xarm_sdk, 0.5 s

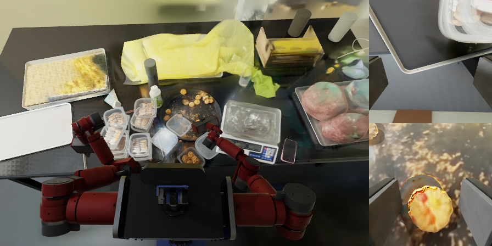R 607 -118 25, 61 33 -72, 47 -88 0, 51. L 312 443 179, -5 2 -100, 1 -100 -2, 78. Camera -106 -25 1313, 47 0 -88, 1 -100 0
right.set_servo_cartesian([606.9, -118.4, 24.7, 179.7, -43.9, 28.3])
right.set_gripper_position(559)
left.set_servo_cartesian([311.9, 442.7, 179.0, -178.9, 3.0, 0.5])
left.set_gripper_position(849)

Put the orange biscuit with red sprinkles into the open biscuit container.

right.set_servo_cartesian([607.2, -119.3, 19.6, 179.8, -43.9, 28.2])
right.set_gripper_position(540)
left.set_gripper_position(840)
